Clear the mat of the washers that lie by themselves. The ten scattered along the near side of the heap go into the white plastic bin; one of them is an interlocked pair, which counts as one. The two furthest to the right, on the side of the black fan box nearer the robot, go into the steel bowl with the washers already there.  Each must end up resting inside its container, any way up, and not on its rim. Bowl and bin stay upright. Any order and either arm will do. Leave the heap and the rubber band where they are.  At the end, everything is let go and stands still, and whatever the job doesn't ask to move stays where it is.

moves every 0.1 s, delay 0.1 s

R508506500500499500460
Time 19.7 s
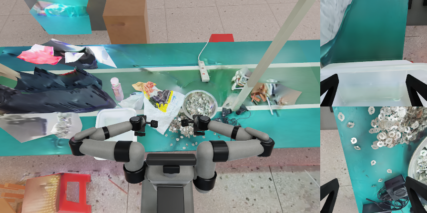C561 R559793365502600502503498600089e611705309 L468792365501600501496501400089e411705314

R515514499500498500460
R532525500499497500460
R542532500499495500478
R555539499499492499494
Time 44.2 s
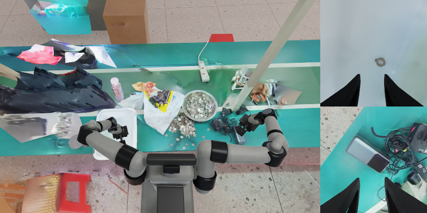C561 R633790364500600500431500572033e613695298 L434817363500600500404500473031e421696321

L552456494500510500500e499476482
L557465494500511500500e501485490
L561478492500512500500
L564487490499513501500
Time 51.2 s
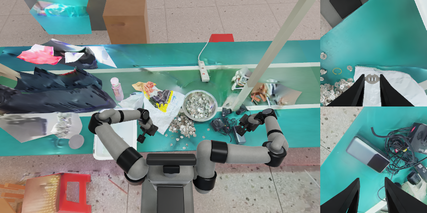C561 R633790364500600500431500572033e613695298 L475803363500600500415501553020e432691331

L428501512e477501477
L430511510
L433519507
L440533506
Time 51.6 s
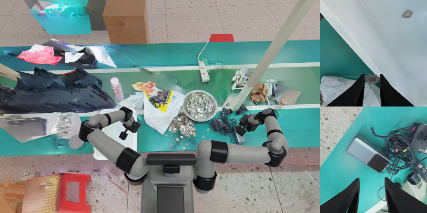C561 R633790364500600500431500572033e613695298 L446806369499600501415499553020e424693325

L447542507499498499500
L463548504
L479548502
L495539503
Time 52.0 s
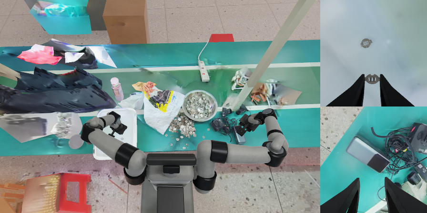C561 R633790364500600500431500572033e613695298 L427824371498600500414499551020e423704327

L502531502
L502519502
L503511503
L503504504
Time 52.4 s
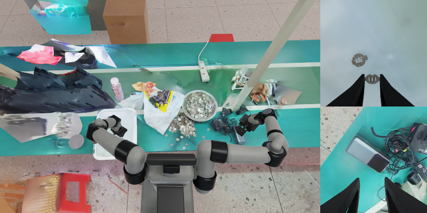C561 R633790364500600500431500572033e613695298 L426833371499600499414500551020e424711331

L502501504
L502499504
L502499504
L502499504
L502499503
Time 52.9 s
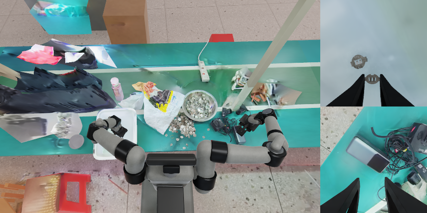C561 R633790364500600500431500572033e613695298 L427833371499600499414500551020e425712331

L502499502
hold
hold
L501489501500500500514
L501479501500501500514
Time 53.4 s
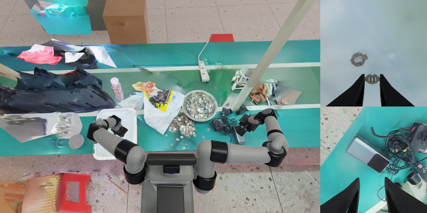C561 R633790364500600500431500572033e613695298 L428833371500600500414500552023e424710330

L506463499500502500510
L508452497500502501500
L526448494501504501500
L539448493501506501500
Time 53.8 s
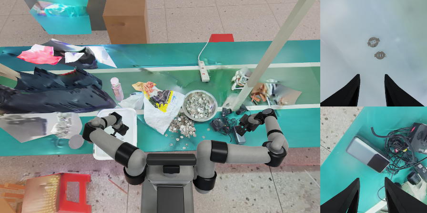C561 R633790364500600500431500572033e613695298 L435816370501600500417501556032e424700327

L552458490500507501500
L558468491501507502500
L564479489500509501500
L568485489500511500500
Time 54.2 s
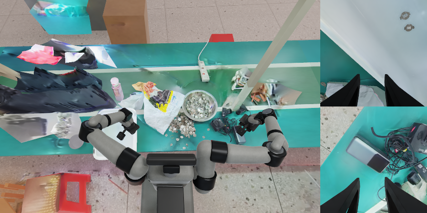C561 R633790364500600500431500572033e613695298 L459803365501600499423501564032e427691326

L569492490500511501500
L570497489500511501500
L570503488500512501500
L570506487500512501500
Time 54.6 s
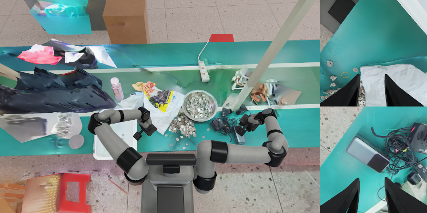C561 R633790364500600500431500572033e613695298 L487801363500600502433499575032e438692335

L570511486499511501500
L569514486499511501500
L568518487499510501500
L568521485499510501500
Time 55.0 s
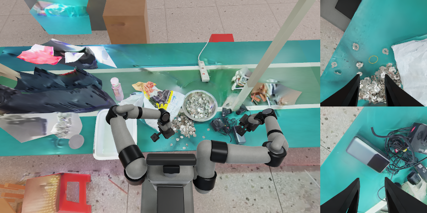C561 R633790364500600500431500572033e613695298 L515806358500600501444499583032e455700346

L566527485499509500500
L565532485499509500500
L552536487499507501500
L541538488499506501500
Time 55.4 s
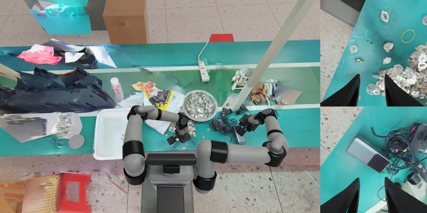C561 R633790364500600500431500572033e613695298 L541818354501600501453500588032e475714351

L521535491499504501500
L506531492
L500520494
L499513497
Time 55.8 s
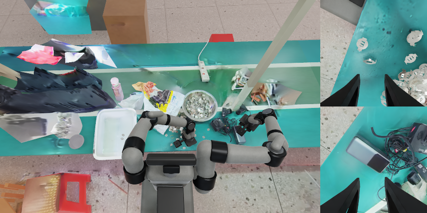C561 R633790364500600500431500572033e613695298 L546830353499600501456499590032e484724350

L500506497
L498503498
L498502498
L498502499
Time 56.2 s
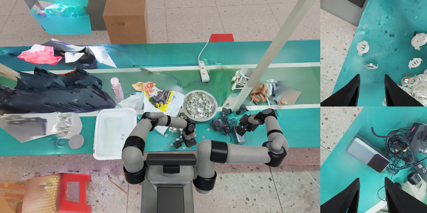C561 R633790364500600500431500572033e613695298 L546831353500600500456499590032e485726350

L498502499
L498502499
L498501499
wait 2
L500508498
L501515497
L501516497
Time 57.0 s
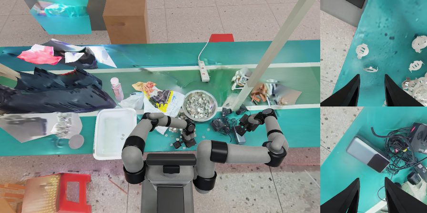C561 R633790364500600500431500572033e613695298 L545834352499600501456499590032e485727349

L503511498
L502506499
L502504499
L501502500
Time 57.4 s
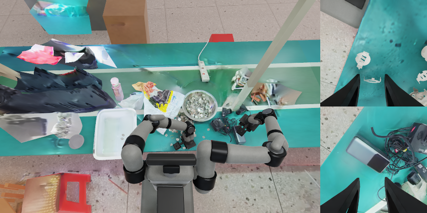C561 R633790364500600500431500572033e613695298 L546837351499600500456499590032e486730349

hold
hold
hold
L501500501500500499468
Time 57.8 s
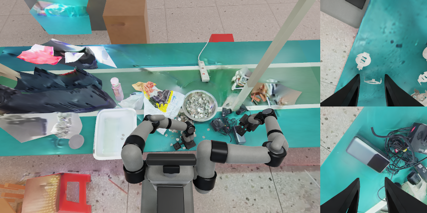C561 R633790364500600500431500572033e613695298 L546838352499600500456499590032e486731348

L501500500500500500468
L500500500500500500481
L499500500500500500480
L499500500500500500480
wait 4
L500489500
L500479500
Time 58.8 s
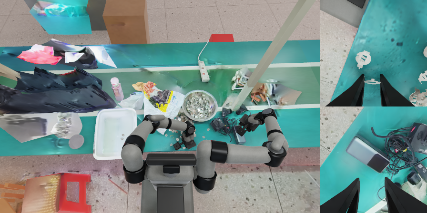C561 R633790364500600500431500572033e613695298 L546837350500600499457501590020e485728349

L489466506501498500490
L477458512501496501490
L454460517501494501490
L440463521502493501490
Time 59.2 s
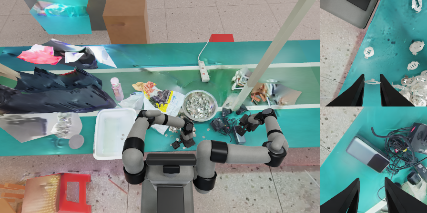C561 R633790364500600500431500572033e613695298 L539822351501600499454502589020e475718351

L429469522502491501490
L429473521501490501490
L428477519500490501490
L428478519501490500490
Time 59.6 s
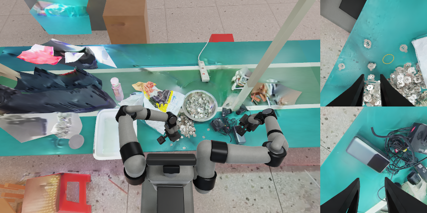C561 R633790364500600500431500572033e613695298 L512811358500600499443501582020e454703347

L427481518501489500490
L428483518501488501490
L428486518501488501490
L428488516501489500490
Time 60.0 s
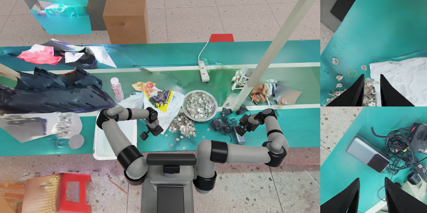C561 R633790364500600500431500572033e613695298 L483805366500600500432500573020e438694337

L426494516500489500490
L426498518500489501490
L428508518501490501490
L431516515500491500490
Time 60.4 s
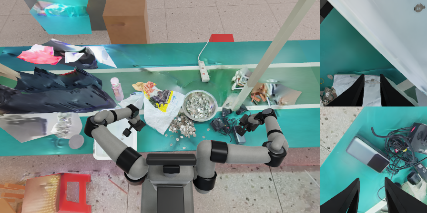C561 R633790364500600500431500572033e613695298 L454803374499600501422499563020e429693329

L437532511499491500490
L443544510499492500490
L462549507499494499490
L478549506499496499490
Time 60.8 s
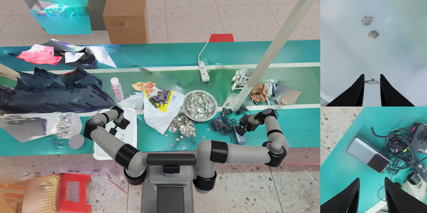C561 R633790364500600500431500572033e613695298 L429818379497600501415497553020e426702330

L495541503
L500534500499499499490
L502521500
L503513501
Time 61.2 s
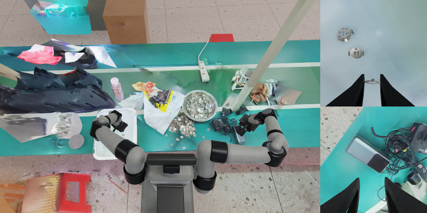C561 R633790364500600500431500572033e613695298 L427832379498600500414499551020e428713334

L502505502
L502501502
L501500502
L501500502
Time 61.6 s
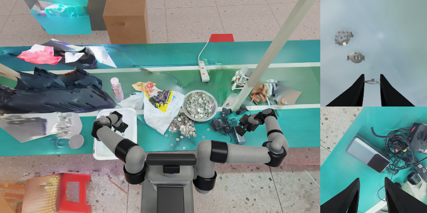C561 R633790364500600500431500572033e613695298 L427833380499600500414499551020e428715335

L501500502
L501500502
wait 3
L501490501500500500514
L501480500500499500513
L507464497500498500511
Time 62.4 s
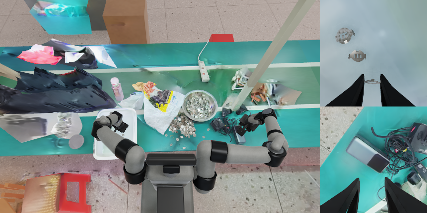C561 R633790364500600500431500572033e613695298 L429831379501600500415501552030e428712334

L506452496500496501500
L521448491501495501500
L535448486501494502500
L549458481500493501500
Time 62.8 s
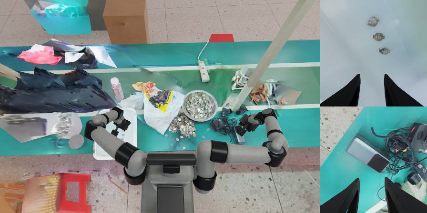C561 R633790364500600500431500572033e613695298 L439812375501600500411501546031e425700329

L554468482501492501500
L559479480500491501500
L561485479499491501500
L563492482500491501500
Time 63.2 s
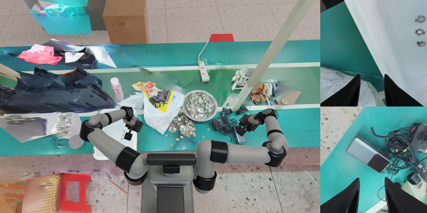C561 R633790364500600500431500572033e613695298 L464803367500600499406501533031e426692327

L566496482500492501500
L566502480500492501500
L567505480500491500500e515517522
L567509479499491500500e518525526
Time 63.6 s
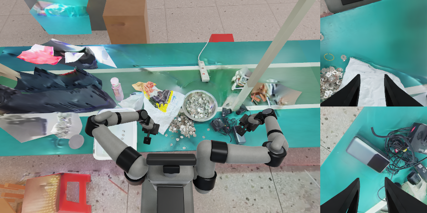C561 R633790364500600500431500572033e613695298 L491802361500600502402499519031e432695333

L567514477498492500500
L566518476498493500500
L567519477498494500500
L565525477498494500500
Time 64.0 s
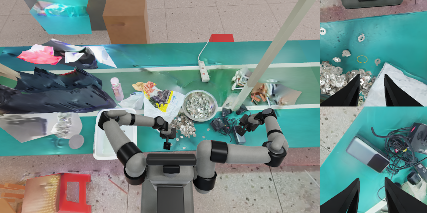C561 R633790364500600500431500572033e613695298 L518809354500600502400500507031e444708343

L564530479498494500500
L550534480498496501500
L539536483499498500500
L520533489
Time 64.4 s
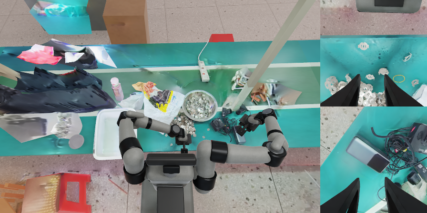C561 R633790364500600500431500572033e613695298 L540822348501600502400501499031e459724350

L506530491
L501520496
L500513497
L500505497
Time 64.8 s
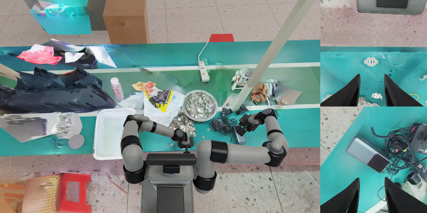C561 R633790364500600500431500572033e613695298 L541830347500600501400500498031e463731349

L499503497
L498502497
L498502497
L498501497
L498501497
L499501498
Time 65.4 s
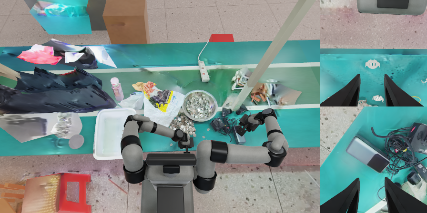C561 R633790364500600500431500572033e613695298 L541831347500600501400500498031e464732349

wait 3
L500508498499499500500
L501515497
L500516497
L501511497
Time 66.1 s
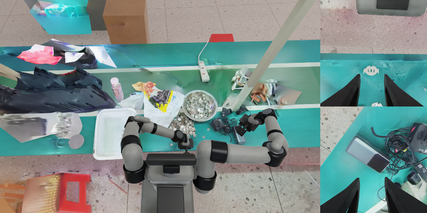C561 R633790364500600500431500572033e613695298 L540836346499600500400499498031e465734349

L502506500
L501504500
hold
hold
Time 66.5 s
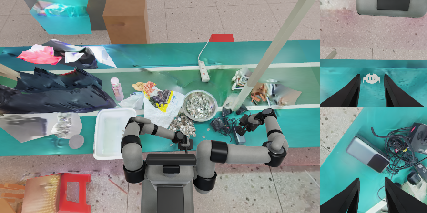C561 R633790364500600500431500572033e613695298 L541837346500600500400500498031e465736348

hold
hold
L500500501500500500469
L500500500500500500469
L500500500500500500481
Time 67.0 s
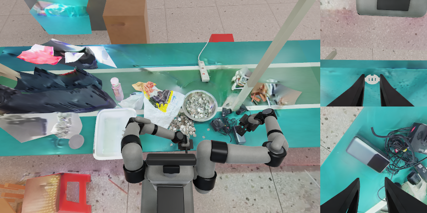C561 R633790364500600500431500572033e613695298 L541837346500600500400500498020e465736348

L500500500500500500481
L500500500500500500481
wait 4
L500490501
L500480501
L489466504
L476458513
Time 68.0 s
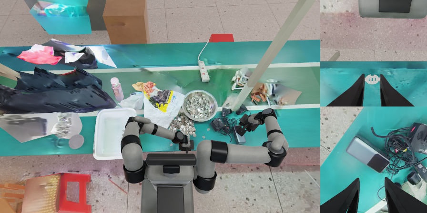C561 R633790364500600500431500572033e613695298 L541830343502600498400502500020e461731348

L455460522502498502490
L440464526502499502490
L431470528
L430473529
